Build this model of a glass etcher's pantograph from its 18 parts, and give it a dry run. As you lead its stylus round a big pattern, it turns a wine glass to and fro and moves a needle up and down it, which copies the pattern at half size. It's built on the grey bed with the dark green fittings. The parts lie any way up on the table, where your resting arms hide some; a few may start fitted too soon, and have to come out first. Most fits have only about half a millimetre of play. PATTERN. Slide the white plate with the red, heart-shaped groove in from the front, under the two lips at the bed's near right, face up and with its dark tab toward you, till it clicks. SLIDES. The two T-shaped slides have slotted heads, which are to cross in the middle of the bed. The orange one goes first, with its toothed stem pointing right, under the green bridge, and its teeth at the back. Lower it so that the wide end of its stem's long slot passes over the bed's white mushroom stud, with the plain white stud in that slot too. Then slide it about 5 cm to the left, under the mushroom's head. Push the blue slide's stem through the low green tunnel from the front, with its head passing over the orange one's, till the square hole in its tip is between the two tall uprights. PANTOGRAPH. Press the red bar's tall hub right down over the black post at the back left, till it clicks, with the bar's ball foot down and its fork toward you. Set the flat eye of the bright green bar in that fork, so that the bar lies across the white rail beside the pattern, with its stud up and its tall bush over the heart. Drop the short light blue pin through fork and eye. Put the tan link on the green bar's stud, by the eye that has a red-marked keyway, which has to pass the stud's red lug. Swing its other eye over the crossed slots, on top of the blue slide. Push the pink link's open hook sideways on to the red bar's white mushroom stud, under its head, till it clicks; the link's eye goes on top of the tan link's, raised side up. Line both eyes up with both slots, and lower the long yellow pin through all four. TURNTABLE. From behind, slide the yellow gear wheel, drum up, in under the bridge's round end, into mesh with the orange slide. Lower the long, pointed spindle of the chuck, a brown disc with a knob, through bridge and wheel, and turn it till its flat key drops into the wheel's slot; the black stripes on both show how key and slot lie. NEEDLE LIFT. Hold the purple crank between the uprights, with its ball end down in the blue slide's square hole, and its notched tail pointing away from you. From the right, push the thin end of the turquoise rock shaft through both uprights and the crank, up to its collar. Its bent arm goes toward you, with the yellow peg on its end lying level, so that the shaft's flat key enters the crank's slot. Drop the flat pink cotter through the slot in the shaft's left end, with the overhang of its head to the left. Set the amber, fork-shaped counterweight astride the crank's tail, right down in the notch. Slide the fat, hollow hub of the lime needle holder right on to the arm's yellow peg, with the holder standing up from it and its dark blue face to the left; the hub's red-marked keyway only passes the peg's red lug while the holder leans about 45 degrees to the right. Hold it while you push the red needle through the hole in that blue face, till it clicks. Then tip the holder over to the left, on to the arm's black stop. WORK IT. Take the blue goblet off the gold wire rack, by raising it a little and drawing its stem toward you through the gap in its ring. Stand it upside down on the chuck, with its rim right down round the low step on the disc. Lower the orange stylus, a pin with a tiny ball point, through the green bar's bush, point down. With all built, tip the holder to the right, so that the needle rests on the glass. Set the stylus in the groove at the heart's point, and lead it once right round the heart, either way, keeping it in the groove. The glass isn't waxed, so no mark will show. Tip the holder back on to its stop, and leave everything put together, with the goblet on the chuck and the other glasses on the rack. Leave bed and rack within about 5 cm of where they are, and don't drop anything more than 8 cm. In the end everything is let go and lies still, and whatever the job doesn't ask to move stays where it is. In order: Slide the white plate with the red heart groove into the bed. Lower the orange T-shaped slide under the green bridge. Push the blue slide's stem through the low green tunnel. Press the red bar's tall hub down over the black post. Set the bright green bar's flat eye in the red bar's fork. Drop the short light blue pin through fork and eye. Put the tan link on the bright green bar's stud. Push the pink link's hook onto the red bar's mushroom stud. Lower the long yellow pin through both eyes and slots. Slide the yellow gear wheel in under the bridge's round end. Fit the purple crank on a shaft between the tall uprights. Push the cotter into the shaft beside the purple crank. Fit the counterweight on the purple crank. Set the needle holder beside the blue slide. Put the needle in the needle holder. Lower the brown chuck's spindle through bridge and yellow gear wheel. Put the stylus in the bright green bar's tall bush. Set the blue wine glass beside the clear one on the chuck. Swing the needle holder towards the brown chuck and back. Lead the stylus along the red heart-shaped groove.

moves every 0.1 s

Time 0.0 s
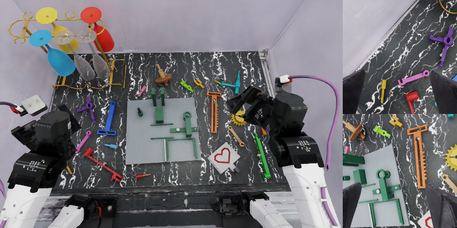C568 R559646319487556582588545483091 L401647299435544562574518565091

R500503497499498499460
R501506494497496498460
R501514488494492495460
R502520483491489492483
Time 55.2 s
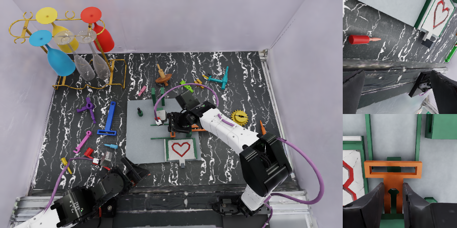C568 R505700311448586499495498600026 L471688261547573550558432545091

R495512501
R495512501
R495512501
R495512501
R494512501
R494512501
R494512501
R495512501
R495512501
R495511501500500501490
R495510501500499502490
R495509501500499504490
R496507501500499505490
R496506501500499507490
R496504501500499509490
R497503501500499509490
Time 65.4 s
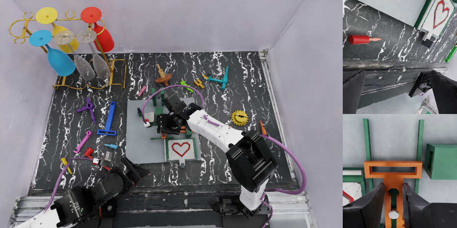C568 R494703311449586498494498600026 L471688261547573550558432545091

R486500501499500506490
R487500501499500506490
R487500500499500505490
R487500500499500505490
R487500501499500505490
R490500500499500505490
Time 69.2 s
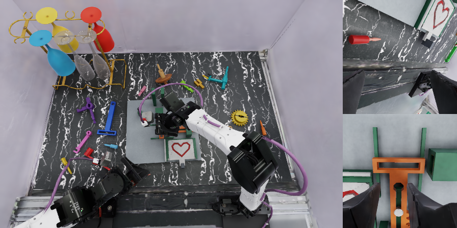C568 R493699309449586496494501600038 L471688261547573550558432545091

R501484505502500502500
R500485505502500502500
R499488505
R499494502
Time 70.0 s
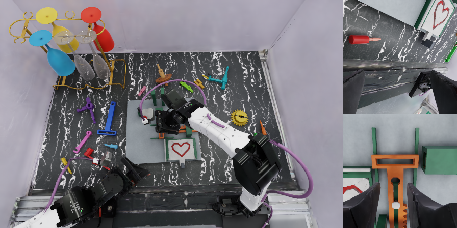C568 R493695310447585498495499600038 L471688261547573550558432545091

R500502500
R500502500
R500502500
R500502500
R500502500
R500502500
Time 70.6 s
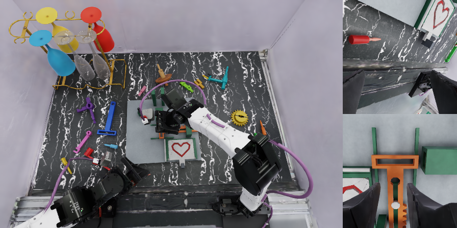C568 R493695310447585498494499600038 L471688261547573550558432545091

R500502500 L496500505501502502460
R500502500 L492501510501503504460
R500502500 L483501520503507509464
R500502500 L479501525504512513491
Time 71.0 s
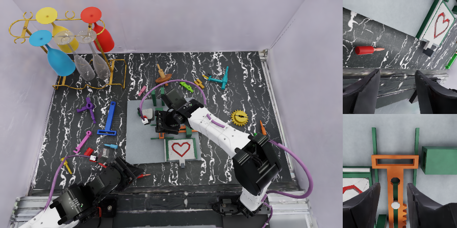C568 R493695310447585498494499600038 L466690266541575552560435546047

R500502500 L477498529504517515494
R500502500 L478495529505521516500
R500502500 L483494524505522514500
R500502500 L483495524505523514500
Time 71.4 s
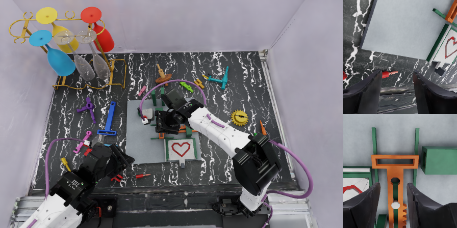C568 R493695310447585498494499600038 L457691277532581549573446541044

R500502500 L482494527506523515500
R500502500 L482493528506521513500
L480493531507521514500
L479494532507521514500
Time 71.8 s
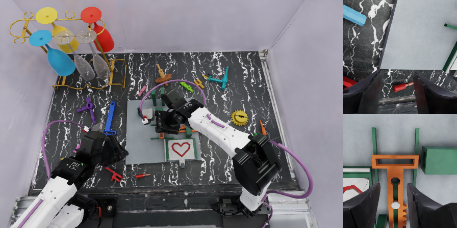C568 R493695310447585498494499600038 L450692284526586545585458531044

L481491532508519513500
L480491535508519514500
L479492537508519514500
L479492537508518514500
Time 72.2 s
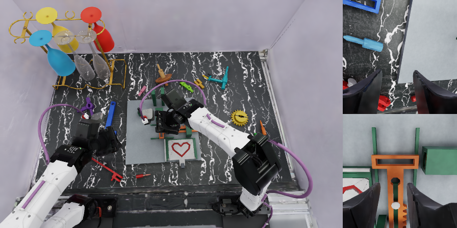C568 R493695310447585498494499600038 L442693293520588543594470518044

L476492540509517515500
L476492540509517515500
L476491540509515515500
L482491531508512511500
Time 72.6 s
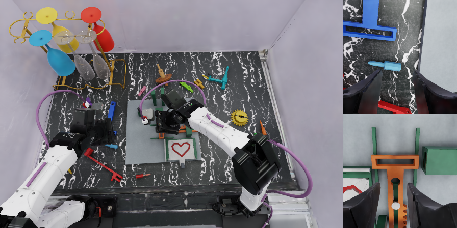C568 R493695310447585498494499600038 L435693302514589543598481506044

L485492527507511510500
L487492524507510509500
L487492526507509509500
L487492524506507508500
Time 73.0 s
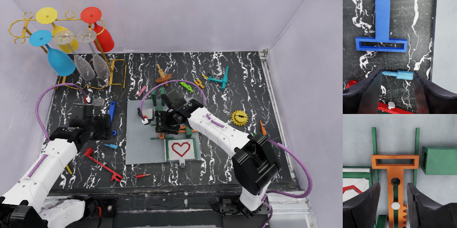C568 R493695310447585498494499600038 L432693306511589544599489498044

L489491522506506506500
L492490519506505505500
L493491517506505504500
L494491517505505504500
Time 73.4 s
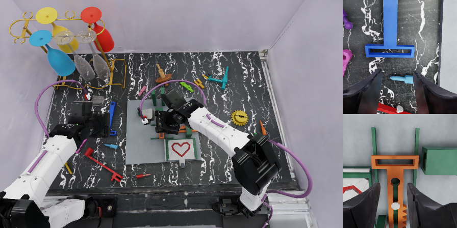C568 R493695310447585498494499600038 L429693309508589545600493494044

L493491518505504504500
L493491519505504504500
L494492516505504504500
L496492514505503503500
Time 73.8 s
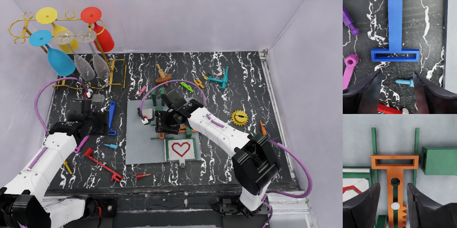C568 R493695310447585498494499600038 L428693311507589545600496492044

L498492512505503502500
L498491512505502501500
L499491511505502501500
L499491511504501501500
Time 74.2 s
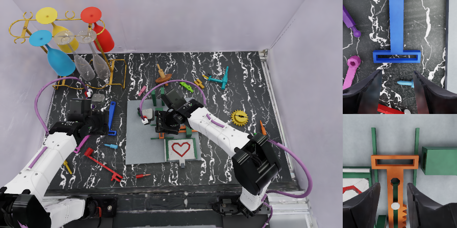C568 R493695310447585498494499600038 L427693312507588546600497491044

L499492510504501500500
L500494507
L500498503
hold
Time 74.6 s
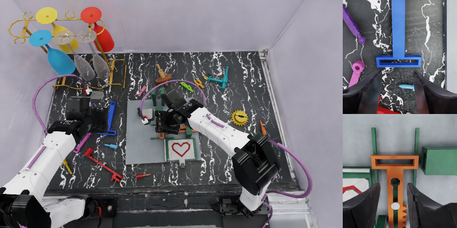C568 R493695310447585498494499600038 L427691314506587549600498490044

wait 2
L501507501
L501514503
L501524506498500500500
L501531506
L501528502
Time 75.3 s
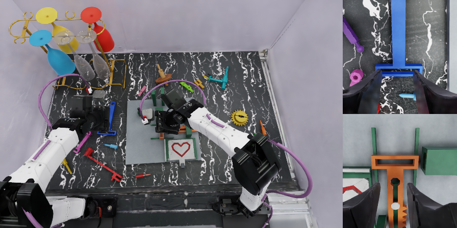C568 R493695310447585498494499600038 L427696318506587549600498490044

L500525499
L500523496
L500525495
L500527492497500500500
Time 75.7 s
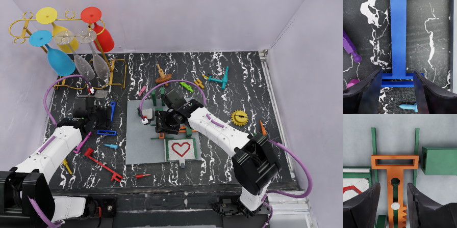C568 R493695310447585498494499600038 L427700320506586550600498490044

L500523491497500500500
L500520491
L500518491
L500520491497499500500
